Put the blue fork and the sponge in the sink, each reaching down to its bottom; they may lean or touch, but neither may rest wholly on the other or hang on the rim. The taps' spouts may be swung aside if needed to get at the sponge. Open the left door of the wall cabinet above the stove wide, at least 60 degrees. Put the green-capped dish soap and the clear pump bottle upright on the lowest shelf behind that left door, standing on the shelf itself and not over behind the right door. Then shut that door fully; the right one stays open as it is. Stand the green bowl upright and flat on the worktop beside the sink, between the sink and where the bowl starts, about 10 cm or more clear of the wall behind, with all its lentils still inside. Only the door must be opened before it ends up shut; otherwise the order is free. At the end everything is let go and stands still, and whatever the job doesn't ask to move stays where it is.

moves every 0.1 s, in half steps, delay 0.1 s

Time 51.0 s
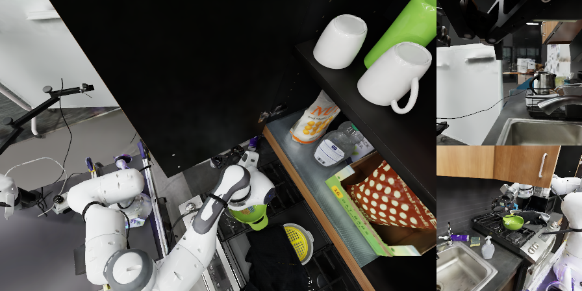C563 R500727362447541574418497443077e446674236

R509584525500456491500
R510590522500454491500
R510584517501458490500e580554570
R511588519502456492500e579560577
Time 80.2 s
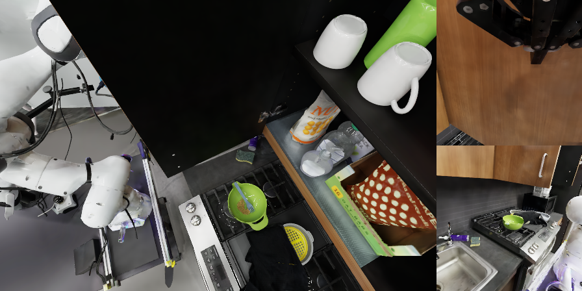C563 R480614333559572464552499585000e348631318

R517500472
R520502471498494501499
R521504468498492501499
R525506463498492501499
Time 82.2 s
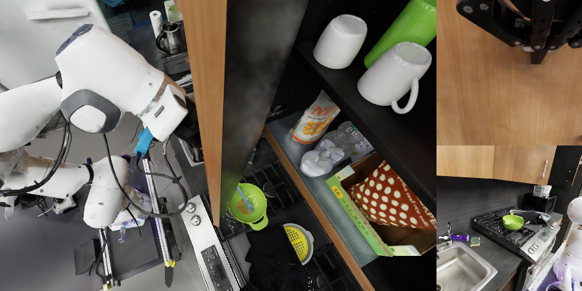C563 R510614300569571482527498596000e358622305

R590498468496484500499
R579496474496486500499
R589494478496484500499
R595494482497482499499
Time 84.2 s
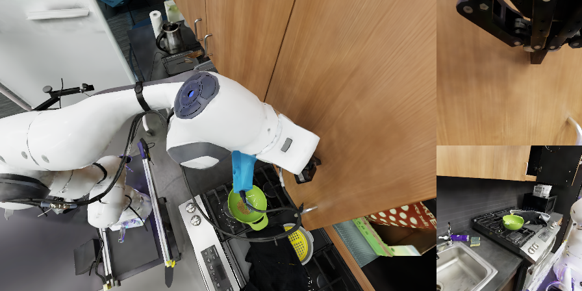C563 R557615296573569501498500600000e396611298

R528494510500494500499
R528496510500492500499
R527496512500490500499
R527498512500490500499
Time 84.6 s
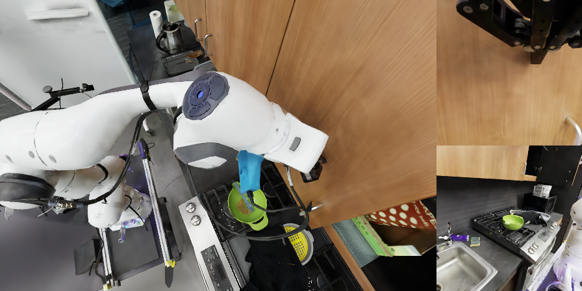C563 R559614296573568503496500600000e399611298

R524498510500492500499
R518498508500494500499
R513498507
R510498506
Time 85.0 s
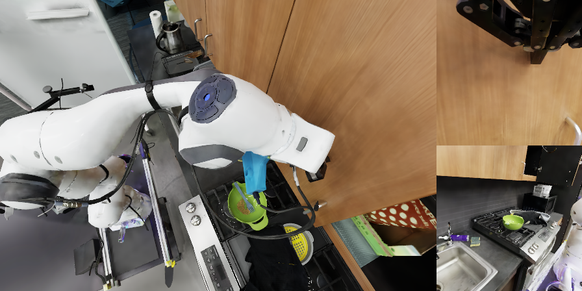C563 R561614297573568505494500600000e401611298

R509498504
R509498504
R507498505
R508498507
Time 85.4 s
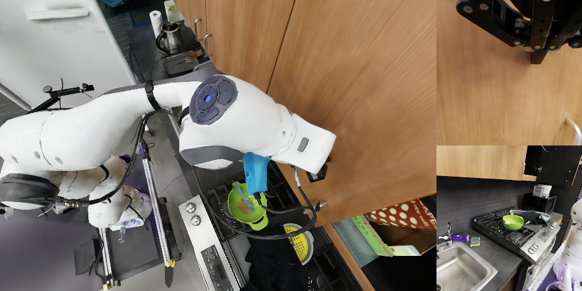C563 R561614297573568505493500600000e401611298

R508498507
R508498507
R508498507
R508498507
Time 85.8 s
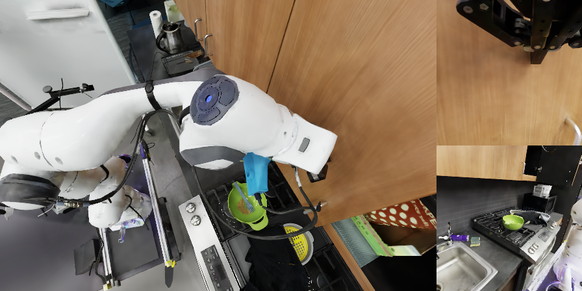C563 R562614297573569506492500600000e402611297

R508498507
R508498507
R481500495
R454500482
R447500479
R427524476503502501514
R413552479505504504508
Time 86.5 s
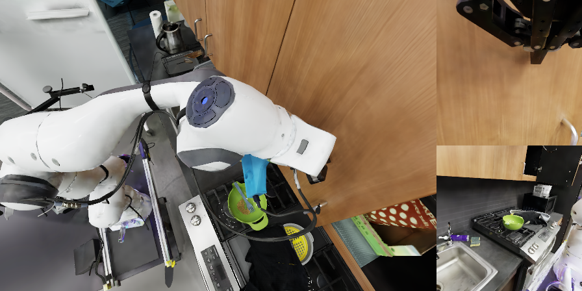C563 R560613296573568506492500600002e400611297

R403574483506506506506
R406590488507508508509
R413600491507510508512
R417606495508512507509
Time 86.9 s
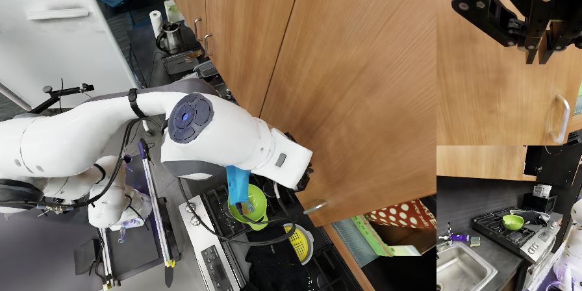C563 R552620294571571507493498600016e392611296

R435584497506512503500
R436584499506512503512
R435588502506514506512
R433598503507516508510
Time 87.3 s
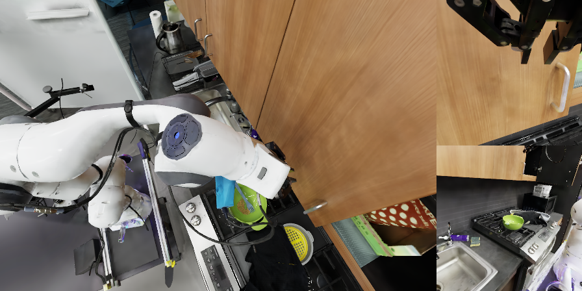C563 R546632293568573508495494600027e385612295

R441578501506516506500
R444582501506518506509
R445586503507518508509
R444600506506520510507
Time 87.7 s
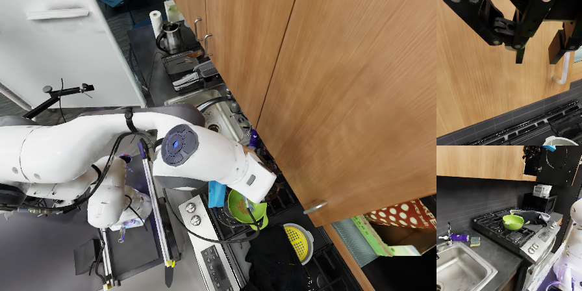C563 R541643295565575507500490600038e381613296

R451580502504518507500
R455584505505520509500
R456588506506522510500
R456598508508526514500
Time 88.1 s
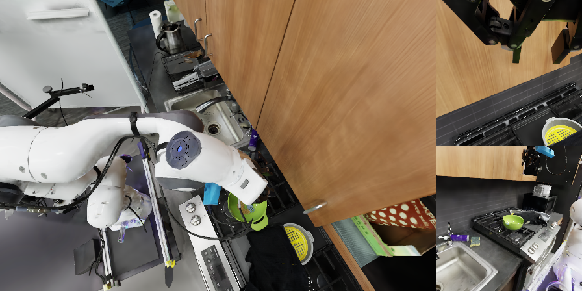C563 R538654296561579507506486599042e380613297

R461580503504522511500
R466582505504524511500
R471588505505526513500
R473602508507528517500
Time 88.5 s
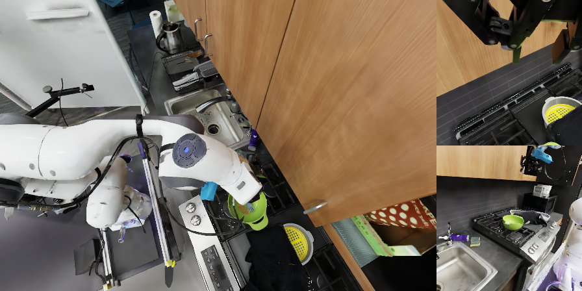C563 R535665299556583506515483597042e380613298

R478584505503524514500
R480586504503524514500
R481588506506526515500
R477600508508528518500
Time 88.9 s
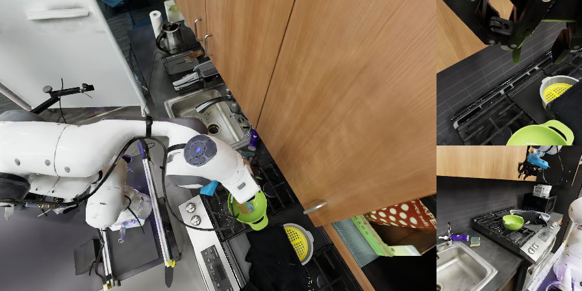C563 R534676301550587505524481595042e383613300

R480582504505524513500
R480584504506524515500
R479588507506526515500
R476598511508528518500
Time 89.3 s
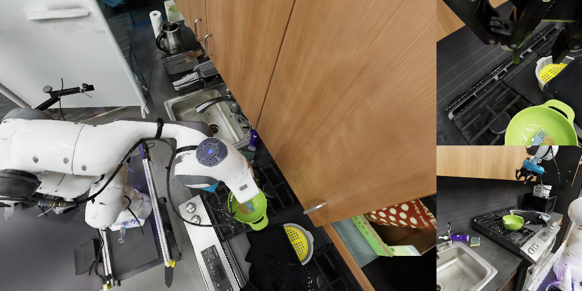C563 R533689304542591504535480592042e389612301

R479582507506524515500
R479584507506524515500
R479588507507526517500
R478598510508530518500
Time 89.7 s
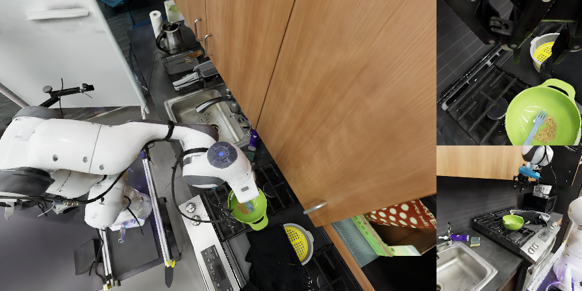C563 R533700307534594505544479587042e395611301

R478578505505524513500
R479582507506524515500
R477586508507526517500
R476596511508530518500
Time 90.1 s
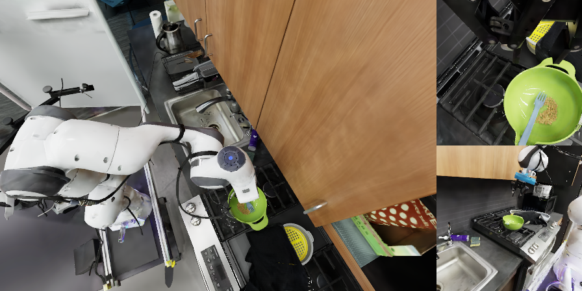C563 R532712309526596506554480582042e402611302

R481576506505524513500
R481580506506524515500
R480582509507526517500
R479590512508528518500
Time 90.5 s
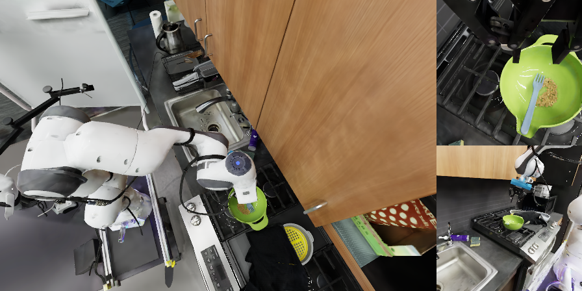C563 R531724312519598508563481576042e410611302

R484572509506524515500
R487574510506524515500
R487574510507526517500
R488574511509526516500
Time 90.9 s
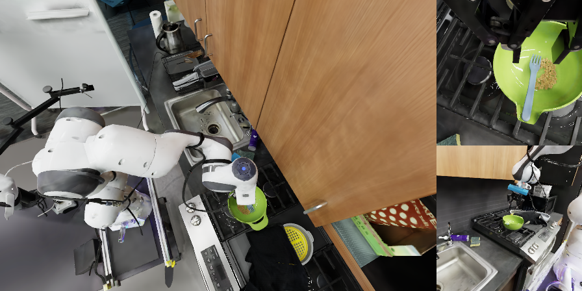C563 R529736314512599511571484569042e419613302

R487570510506524515500
R489560509505520513500
R490548506504518511500
R489538504505516509500
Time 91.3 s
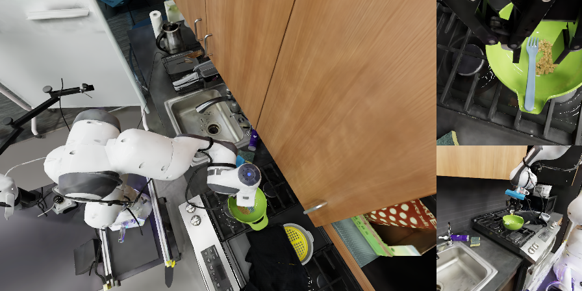C563 R529746317505599514577487563042e427615302

R488528502504516507500
R487522501501514506500
R487518501501514506500
R487516501501512506500
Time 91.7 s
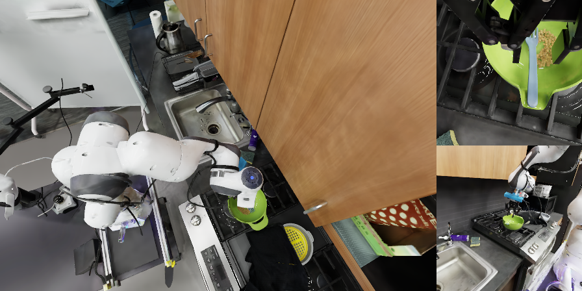C563 R529751318503599516580488559042e432617302

R487518501501512506500
R487516501501512506500
R486510499500510504500
R486504499499510503500
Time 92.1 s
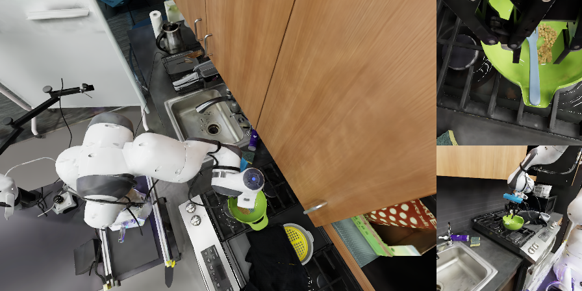C563 R529754318501599517581489558042e434618302

R485498497499508503500
R485496497499508503500
R484496495499508503500
R484496495499508503500
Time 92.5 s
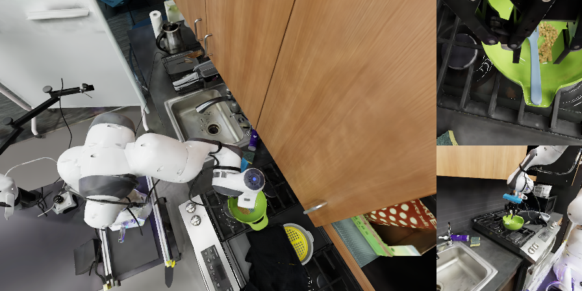C563 R529754319501599517582490557042e435618302

R484498495498506501500
R484498495
R484498495
R486496496
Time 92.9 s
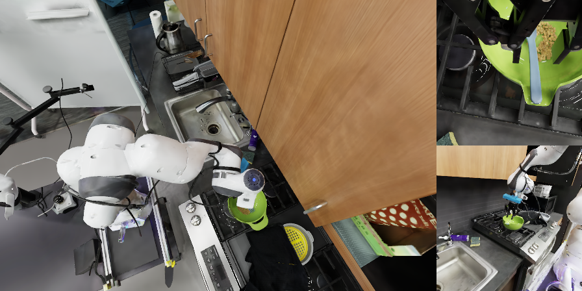C563 R529754318500598518583490554042e435618301

R491494496
R495494496
R498496497
hold
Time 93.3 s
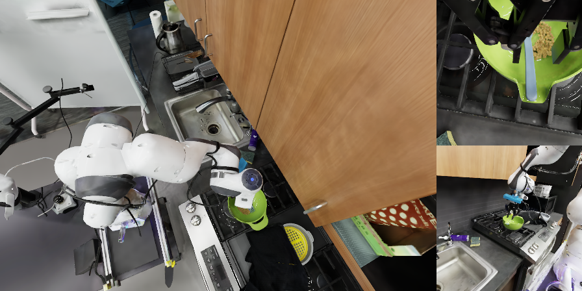C563 R527754318500599517584490554042e433618301

hold
hold
hold
hold
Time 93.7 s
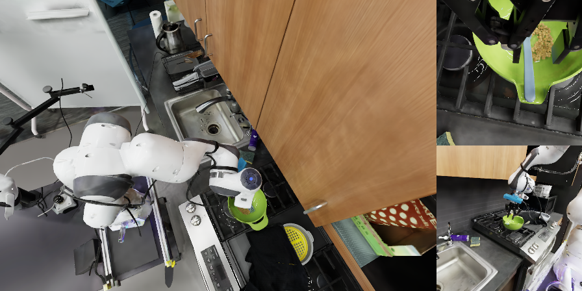C563 R527753318501599516583490554042e433617301

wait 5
R505524502
R509544504501502502500
R507544505
R507550508
R509548509
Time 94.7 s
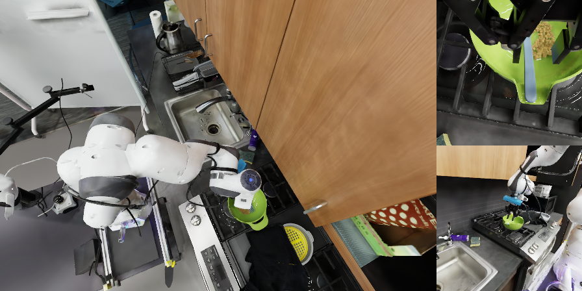C563 R527758318501599516584491554042e435619301

R510544510
R510532510
R510528510
R512522509
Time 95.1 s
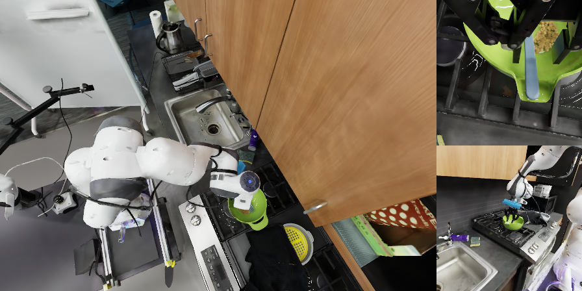C563 R527764318500599516584491554042e440621301

R512522509
R511522508
R511522508
R512522509
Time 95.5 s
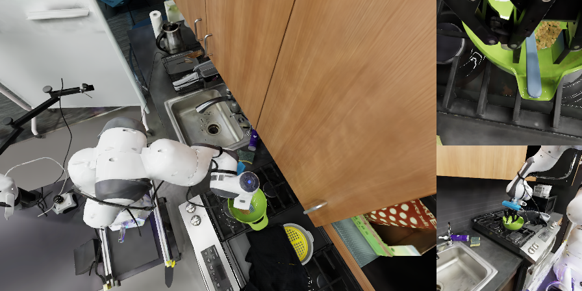C563 R527767319500599516584491554042e442622301

R512518509
R511512508
R511508508
R510504506
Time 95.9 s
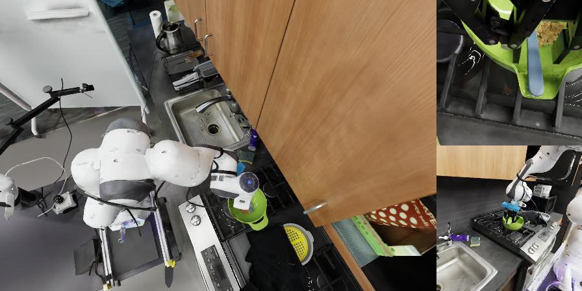C563 R527769319500599516584491554042e443623301

R510502506
R510502506
R510502506
R505502504
R502502503
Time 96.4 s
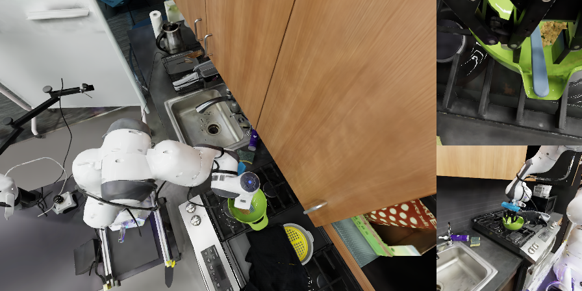C563 R528769320501599516584491554042e444623301

hold
hold
hold
hold
